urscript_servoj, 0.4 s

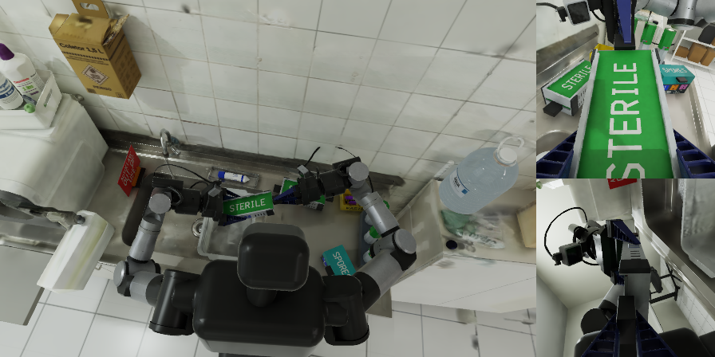R joints -54 -55 34 -83 -146 78 -68, 344 -33 223, -22 96 -17, -18 -21 -96, 16. L joints -19 45 8 -116 112 79 129, 321 84 187, 7 -96 -28, -97 -14 22, 80. Camera -109 -14 1239, 47 1 -88, 5 -100 1
servoj([-0.9470, -0.9591, 0.5956, -1.4419, -2.5545, 1.3656, -1.1948]) # right
rq_move(215) # right
servoj([-0.3289, 0.7798, 0.1376, -2.0169, 1.9504, 1.3748, 2.2512]) # left
rq_move(57) # left

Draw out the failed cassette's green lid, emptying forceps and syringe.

servoj([-0.9518, -0.9566, 0.5961, -1.4379, -2.5524, 1.3657, -1.1918]) # right
rq_move(254) # right
servoj([-0.3246, 0.7884, 0.1451, -2.0127, 1.9444, 1.3768, 2.2479]) # left
rq_move(107) # left
